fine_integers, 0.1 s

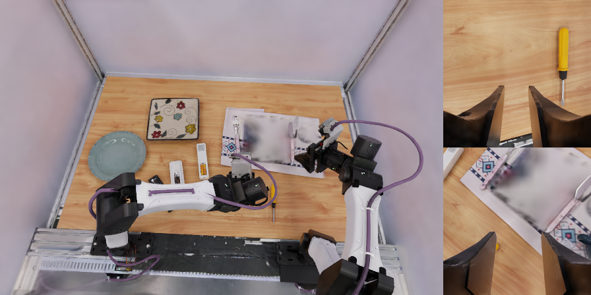R 279 -273 203, 68 58 -45, 61 -79 -10, 46. L 176 -98 99, 59 -26 -76, -9 -96 26, 27. Camera -106 -17 937, 47 1 -88, 4 -100 1
27863,-27305,20314,-22628,-6982,-13394,4598,17608,-9833,9914,27154,-118,9057,2665

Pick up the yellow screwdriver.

27428,-27386,22304,-21245,-8895,-13899,4575,17169,-13412,9626,27619,172,9266,2559
